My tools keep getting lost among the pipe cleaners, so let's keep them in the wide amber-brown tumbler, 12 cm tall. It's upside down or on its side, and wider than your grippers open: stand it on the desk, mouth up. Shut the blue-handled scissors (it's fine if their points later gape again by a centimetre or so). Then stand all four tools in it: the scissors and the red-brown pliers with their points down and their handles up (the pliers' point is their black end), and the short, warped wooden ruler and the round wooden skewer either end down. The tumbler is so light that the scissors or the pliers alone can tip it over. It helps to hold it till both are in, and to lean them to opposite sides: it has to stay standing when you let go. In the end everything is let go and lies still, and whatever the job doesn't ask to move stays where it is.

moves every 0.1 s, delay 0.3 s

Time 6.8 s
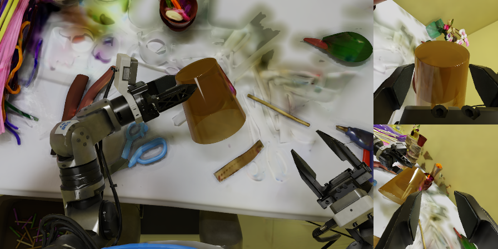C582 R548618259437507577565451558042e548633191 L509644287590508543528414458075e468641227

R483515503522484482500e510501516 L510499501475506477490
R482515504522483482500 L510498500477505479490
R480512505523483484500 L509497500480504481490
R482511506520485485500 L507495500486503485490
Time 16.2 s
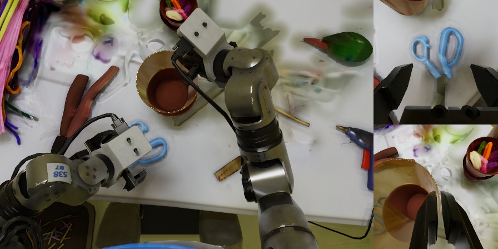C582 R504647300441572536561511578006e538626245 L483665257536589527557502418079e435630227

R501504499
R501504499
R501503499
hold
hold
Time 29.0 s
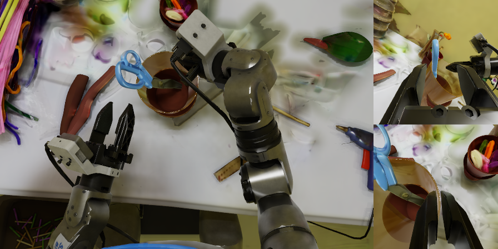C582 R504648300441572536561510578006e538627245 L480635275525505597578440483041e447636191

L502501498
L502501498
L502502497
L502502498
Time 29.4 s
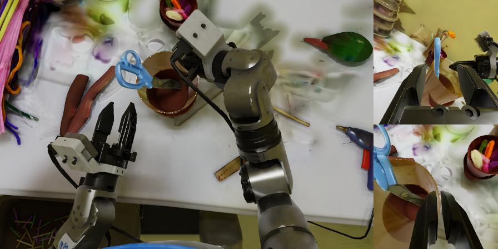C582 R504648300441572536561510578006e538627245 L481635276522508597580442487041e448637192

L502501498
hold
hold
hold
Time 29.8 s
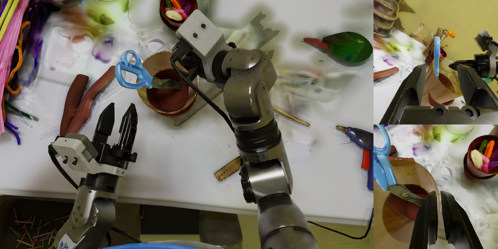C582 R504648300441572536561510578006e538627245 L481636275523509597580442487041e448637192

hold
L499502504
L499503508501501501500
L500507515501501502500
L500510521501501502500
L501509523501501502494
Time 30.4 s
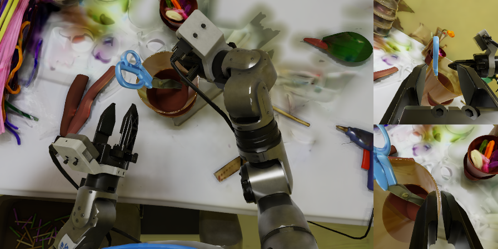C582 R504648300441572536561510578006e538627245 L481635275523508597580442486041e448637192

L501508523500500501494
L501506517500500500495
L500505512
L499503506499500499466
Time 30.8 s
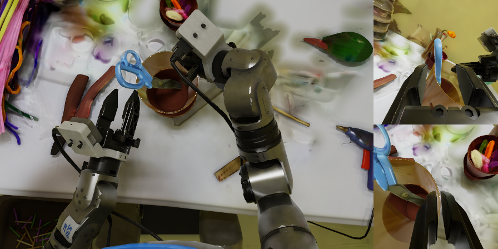C582 R504648300441572536561510578006e538627245 L482637281525506597582445483038e449639198

L499500504499499499467
L499500503500499499482
L499499503500499499492
L499499503500500499492
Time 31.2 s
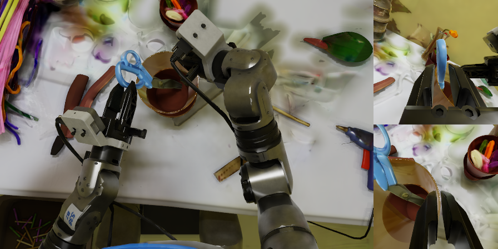C582 R504648300441572536561510578006e538627245 L482639285525507597582445483014e450640202

L499499502500500499492
L499500502
hold
hold
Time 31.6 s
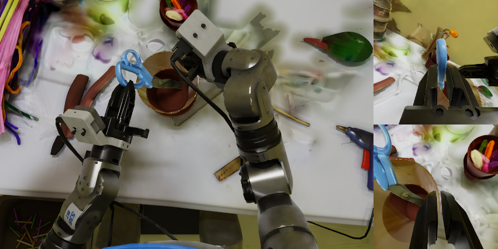C582 R504648300441572536561510578006e538627245 L483639286525507597582445483010e450641202

hold
hold
L499498501
L499497501500501500492
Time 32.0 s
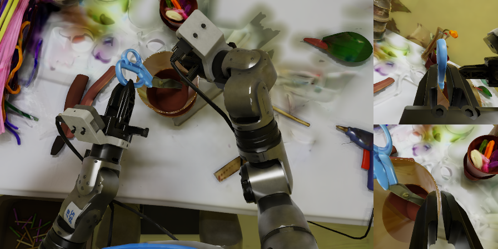C582 R504648300441572536561510578006e538627245 L483639286525507597582445483010e450641202

L499495504499506501492
L498493506499511501492
L499492509499519502492
L499492512498524501492
L501494514497528501492
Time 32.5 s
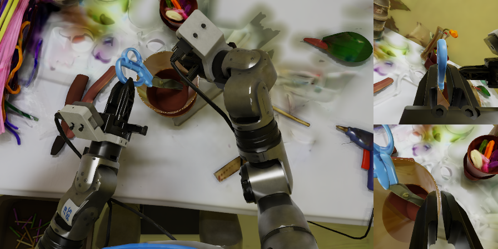C582 R504648300441572536561510578006e538627245 L482638287528508596581444481010e448640204

L501497515496530501492
L501498516496530502492
L501498517496530502492
L502501515496529503492
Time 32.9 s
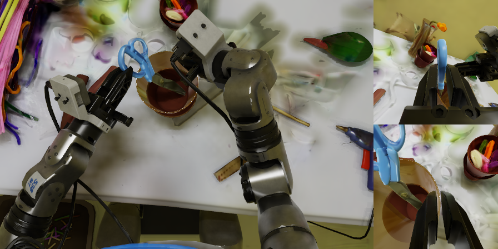C582 R504648300441572536561510578006e538627245 L483636292555511583572444459010e439635214

L503504514496529503492
L501506511497526503492
L499508510497522504492
L497507507498515503492
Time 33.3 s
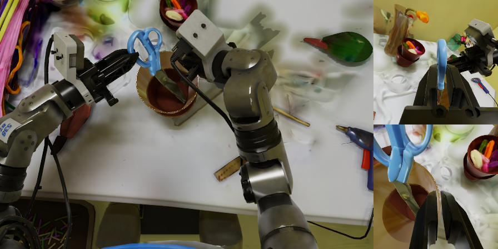C582 R504648300441572536561510578006e538627245 L487635297582513556552443436010e434628230

L498504506499510502492
L498500503500505500492
L497497503
L497496502501500500532
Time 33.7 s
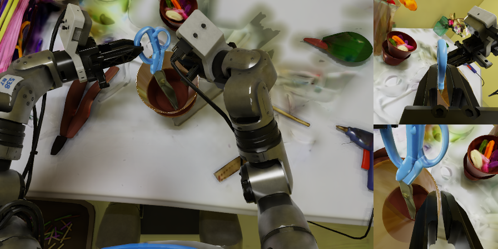C582 R504648300441572536561510578006e538627245 L488637300592518534538443427010e437621241

L497496502501500500532
L497495503501500500523
L497495503
L497495503
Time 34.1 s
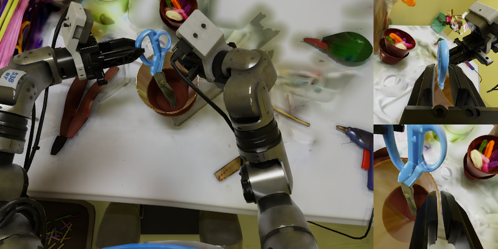C582 R504648300441572536561510578006e538627245 L489638300594518529534442426017e439621243

L498496502
L498497502
L498498502
L498499501
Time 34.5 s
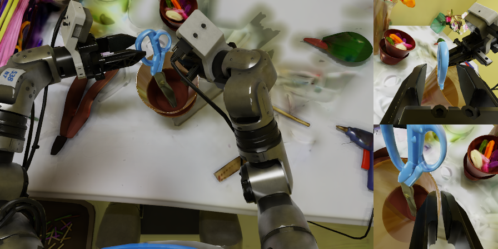C582 R504648300441572536561510578006e538627245 L488638301594518529534442426040e439620244

hold
hold
hold
L495499499500500501500
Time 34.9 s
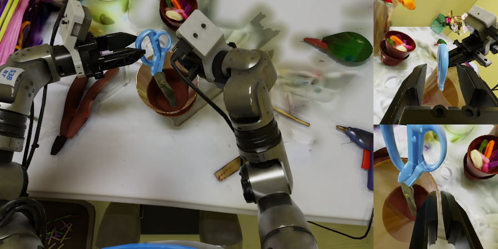C582 R504648300441572536561510578006e538627245 L488637301594517529534442425040e438620244

L491499497500500502500
L484499494498500506500
L478498492496500510500
L475501489493500516510
L475503489492500519510
L478507489490501524517
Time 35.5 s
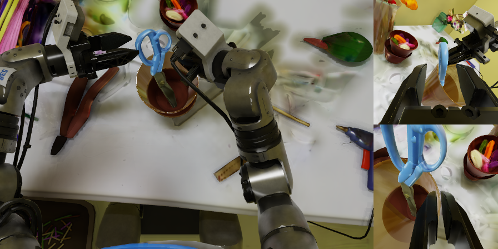C582 R504648300441572536561510578006e538627245 L484636300593522529537444426040e436618243

L480511489488500528512
L479515490487499531517
L478517489486499532512
L476523489486499533513
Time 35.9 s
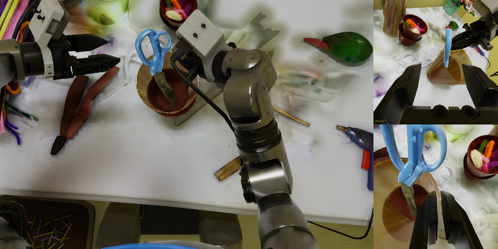C582 R504648300441572536561510578006e538627245 L476636297585546526549448430058e432611243

L473527489486498533508
L473536489486498533506
L476540489486499532500
L478545490486499532500
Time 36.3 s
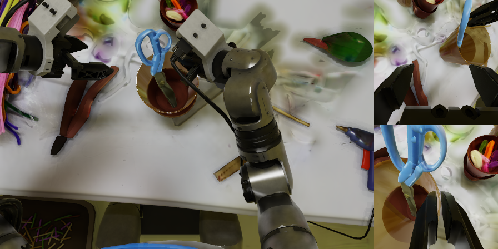C582 R504648300441572536561510578006e538627245 L469640295562577518566462436077e433603247

L476545492487499533500
L479541493489499530500
L480536495491499527500
L484526497494499521500
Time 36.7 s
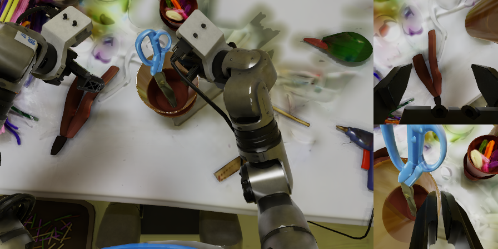C582 R504648300441572536561510578006e538627245 L462650292533594506577477440081e438602251

L488518499496499516500
L491508501498499510500
L494504501499500506500
L496501501500500503500
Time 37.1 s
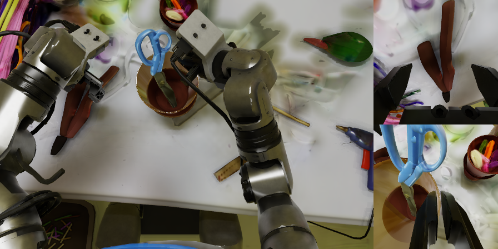C582 R504648300441572536561510578006e538627245 L458664289502600494581495441081e448605256

hold
hold
L500505502
L500509502500502502500
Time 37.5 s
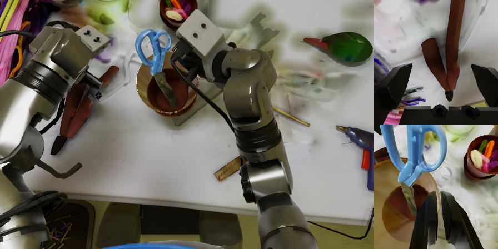C582 R504648300441572536561510578006e538627245 L456665289497600493581498442081e450606257

L501517503500502502500
L500523502499502503500
L499524502
L496522502
L494516500
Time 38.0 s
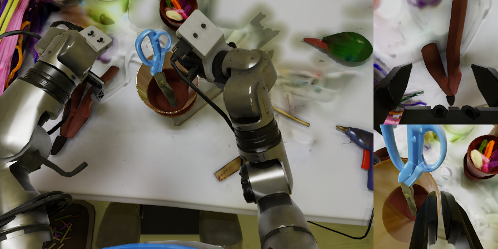C582 R504648300441572536561510578006e538627245 L457668290496600493581499441081e453607257

L494511499
L496506499500501502460
L497504499500501502460
L498503498500501502460
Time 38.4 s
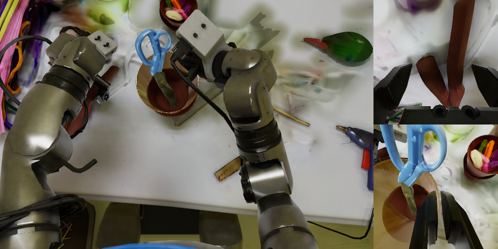C582 R504648300441572536561510578006e538627245 L457675291495600493580500440081e458611258

L498503498500501502460
L498503498499501502460
L498503498499500501460
L497502498
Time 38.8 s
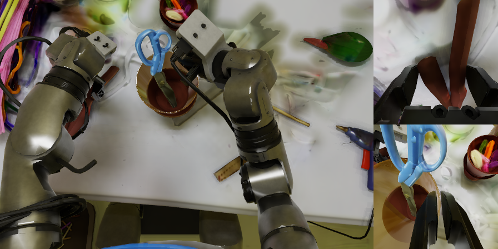C582 R504648300441572536561510578006e538627245 L457675291495600494580500440059e459611257

L498502498
L499502498
L498502498
L498502498
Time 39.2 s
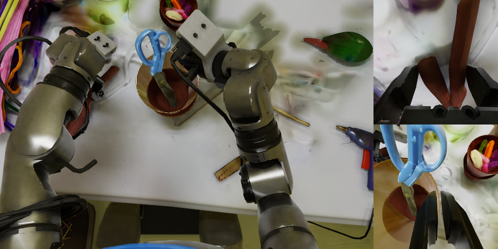C582 R504648300441572536561510578006e538627245 L457675291495600493580500440059e459611257

L498502498
L498502498
L499502498
L498502498
L498502498
L498498498500500500490
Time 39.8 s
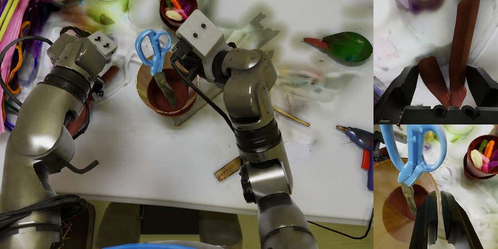C582 R504648300441572536561510578006e538627245 L457675291494600494580501440059e459611257

L499494498501501499490
L503482499503502495490
L506471501506502492490
L515456507511505486490
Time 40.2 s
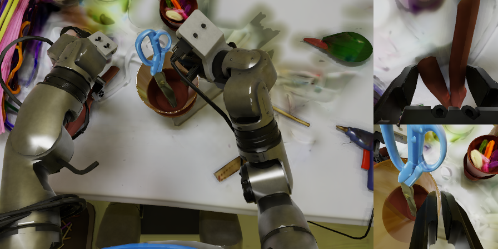C582 R504648300441572536561510578006e538627245 L457675291493600494579502439059e457611257

L523447509514508481490
L526440510517511477490
L528436511519513474490
L527433510521514473490
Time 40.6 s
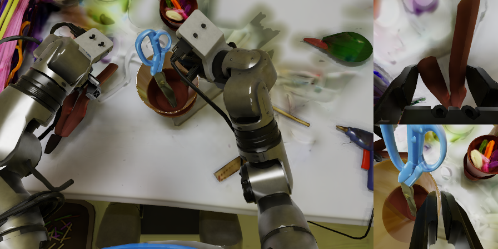C582 R504648300441572536561510578006e538627245 L457669291500600500577500437059e448609256

L525433509522514472490
L520433506522514472490
L517433504523514472490
L515433502524513472490
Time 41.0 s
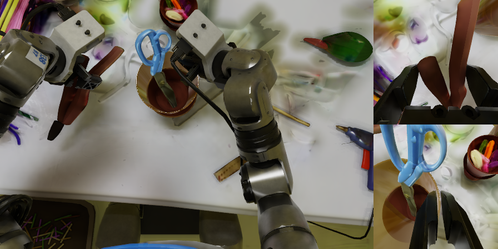C582 R504648300441572536561510578006e538627245 L464648294530594519567494426059e435602249

L515434500524513472490
L519435498526510472490
L522436495527508473490
L530440490528505472490
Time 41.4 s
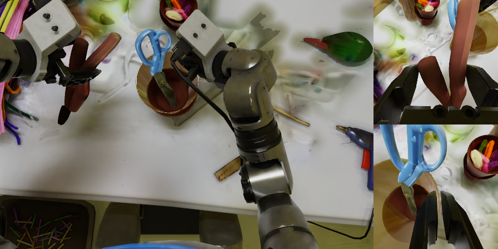C582 R504648300441572536561510578006e538627245 L468633294556577530555492417059e428600241

L534441488529502472490
L537445485529501472490
L537447484529500472490e505535489
L534455483527501473490e511539494
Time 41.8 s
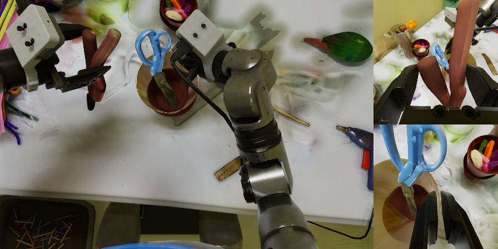C582 R504648300441572536561510578006e538627245 L475619292579548539547496412059e423603233

L526463485525500478490
L517469490521499484490
L513477491515499488490
L506487494509500494490
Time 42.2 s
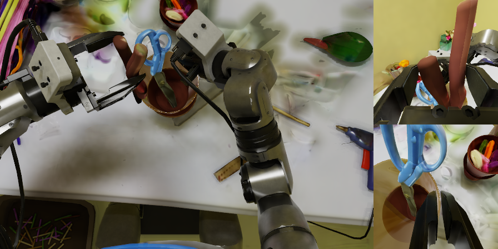C582 R504648300441572536561510578006e538627245 L489607286588505548548504412059e425615228

L502489495506500497490
L500490497504501498490
L500491497503501498490
L500491497503501498490
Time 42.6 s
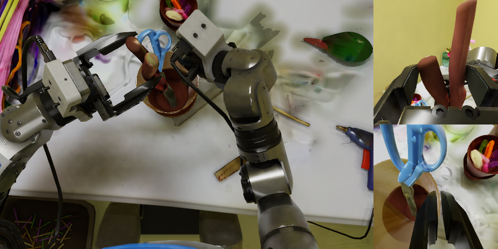C582 R504648300441572536561510578006e538627245 L493602285587489549550510414059e428622227

L500491497503501498490
L500492498503501499490
L500494498
L500497499
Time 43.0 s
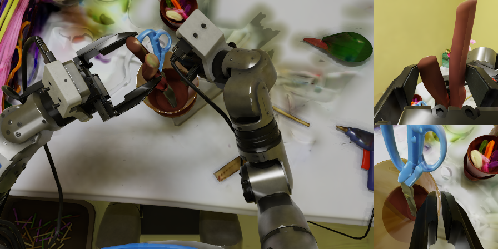C582 R504648300441572536561510578006e538627245 L493602284587488549550511414059e428622227

L500498499
hold
hold
hold
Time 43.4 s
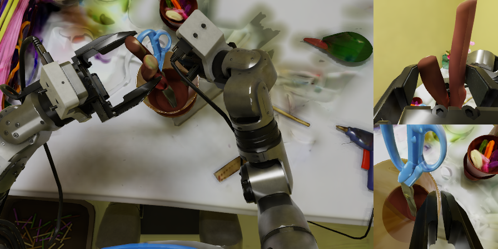C582 R504648300441572536561510578006e538627245 L493600284587486548549512414059e428622227

hold
L497504499502500496490
L494509497504501493490
L490520497508501489490
L488529497510501488490
L496537497509501492490
L505542498507501498490
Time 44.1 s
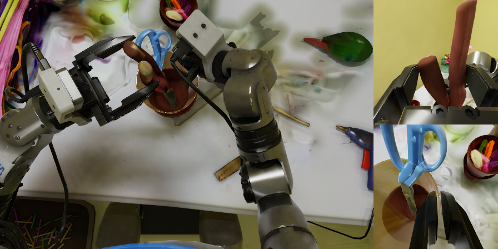C582 R504648300441572536561510578006e538627245 L492602283586478546549511413059e430625225

L515545500504502505490
L520547501501501508490
L522543501499501510490
L522537500499502509490
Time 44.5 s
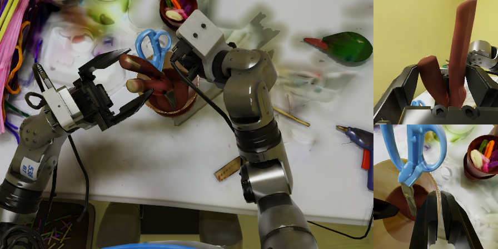C582 R504648300441572536561510578006e538627245 L491613282583465543550514415059e437634220

L519529499499502508490
L516524499499502507490
L513516498499502505490
L510512498499501504490
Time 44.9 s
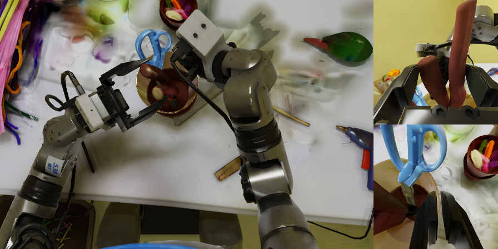C582 R504648300441572536561510578006e538627245 L497626283586473543548519415059e443637221

L508507497
L506504497
L505503497
L505503497
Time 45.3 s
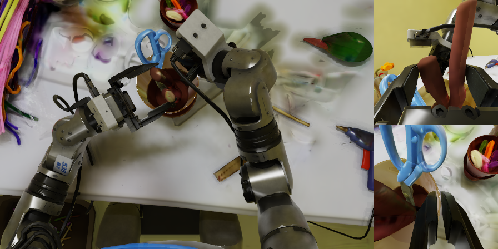C582 R504648300441572536561510578006e538627245 L499631284588478543547522414059e444638222

L505502497
L505503497
L504502498
L502501499
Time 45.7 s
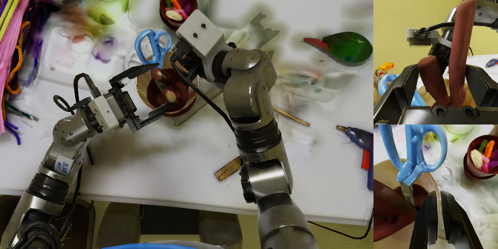C582 R504648300441572536561510578006e538627245 L500631284588479543547522415059e444638222

hold
hold
hold
L501500500500501499522
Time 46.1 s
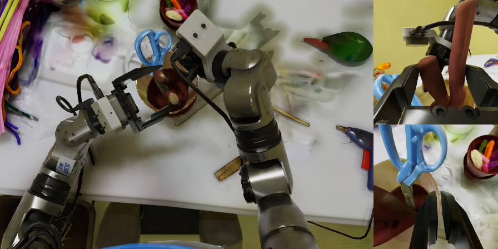C582 R504648300441572536561510578006e538627245 L501632283588479542546522414059e445638222

L501500500500501499522
L495499497500501499518
L490501495
L480499490
L470497487
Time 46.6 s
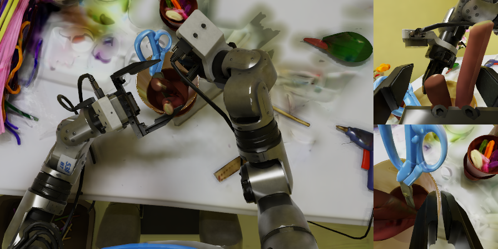C582 R504648300441572536561510578006e538627245 L501631283589478541545522414079e445638222

L466496484
L465494484
L472494488
L479495492
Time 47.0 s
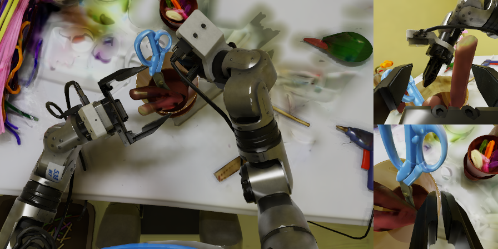C582 R504648300441572536561511578006e538627245 L495631279589478541545520413080e441637218

L488497496
L492500498
L495501499
L496502499
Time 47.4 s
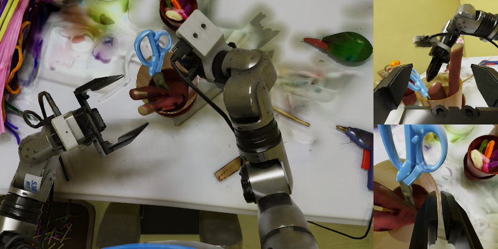C582 R504648300441572536561511578006e538627245 L487630276588476541545520413080e437635214

L496502499
L496502499
L497501500
L498501500
